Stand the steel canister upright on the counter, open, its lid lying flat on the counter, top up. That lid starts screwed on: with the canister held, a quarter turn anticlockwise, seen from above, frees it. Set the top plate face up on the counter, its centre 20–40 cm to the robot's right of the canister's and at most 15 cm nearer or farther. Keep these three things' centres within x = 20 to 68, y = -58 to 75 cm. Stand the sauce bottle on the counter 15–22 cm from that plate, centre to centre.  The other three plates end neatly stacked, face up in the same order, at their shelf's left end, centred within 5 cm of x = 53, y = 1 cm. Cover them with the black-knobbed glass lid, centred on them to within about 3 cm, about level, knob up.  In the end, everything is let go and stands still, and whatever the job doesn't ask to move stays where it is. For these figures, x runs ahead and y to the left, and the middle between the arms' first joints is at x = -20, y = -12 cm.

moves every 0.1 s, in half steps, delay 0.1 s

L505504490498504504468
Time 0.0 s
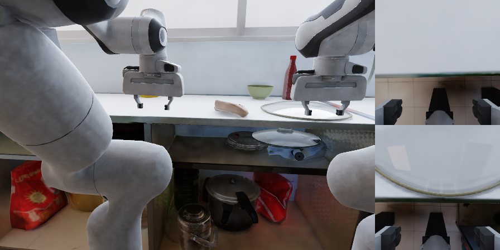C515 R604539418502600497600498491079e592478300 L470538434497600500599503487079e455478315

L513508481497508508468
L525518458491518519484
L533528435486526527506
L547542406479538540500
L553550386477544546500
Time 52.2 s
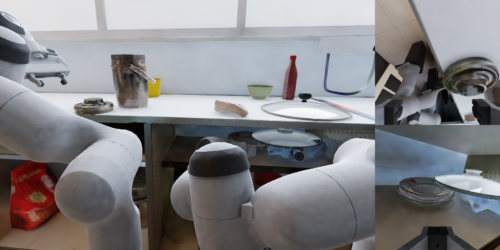C515 R556592484557530577582487444000e515560335 L378519453564572472540500592078e393508372

R538490623513494515500
R528490608511494515500
R516488583509494511500
R509490565507494510500
R499492542504494506500
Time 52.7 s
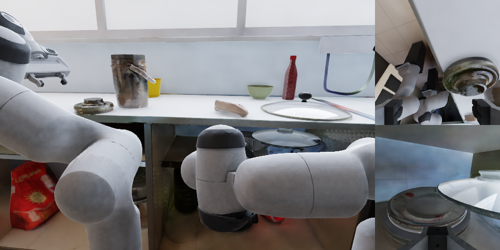C515 R565591504554527580583497445000e517559357 L378519453564572472540500592078e393508372

R494492525502496504500
R491494515
R493492511e501478512
R495494508e501478510
R499492508
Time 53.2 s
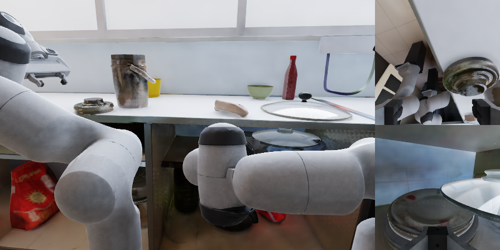C515 R565591507553527580584499445000e519559361 L378519453564572472540500592078e393508372

R500492506
R502494504
hold
hold
R500504498
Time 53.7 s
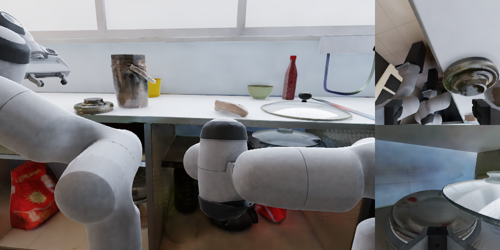C515 R565590508552527581584500446000e519556362 L378519453564572472540500592078e393508372

R500504496
R500506496
R500506496
R500506496
R500504496
hold
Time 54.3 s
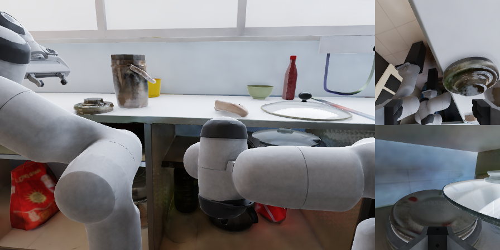C515 R565590508552528581584500446000e519556363 L378519453564572472540500592078e393508372

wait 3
R507502508498506502500
R513504517498514502500
R525508538494528504500
R533508560492540505500
R532508574492540505500e529514570
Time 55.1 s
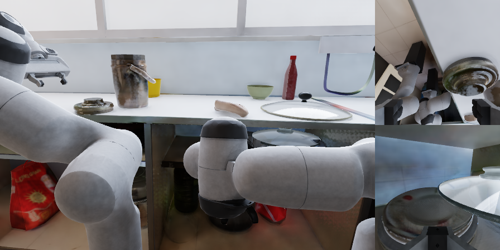C515 R567592508557531576580501440000e519556364 L378519453564572472540500592078e393508372

R528510578492538503500e536508579
R521522563492528505500
R512530545490518507500
R498534526490510507500
R491538513488506507500e514472527
